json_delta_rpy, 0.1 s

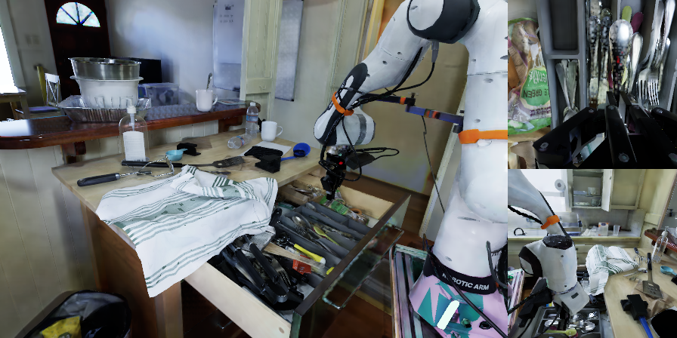R 317 -340 -27, -2 2 -100, 41 91 1, 12. Camera 242 649 442, 34 -87 -37, -92 -38 6

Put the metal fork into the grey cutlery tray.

{"arm": {"position": {"x": -1.6, "y": 0.3, "z": -13.2}, "grip": 0.00}}
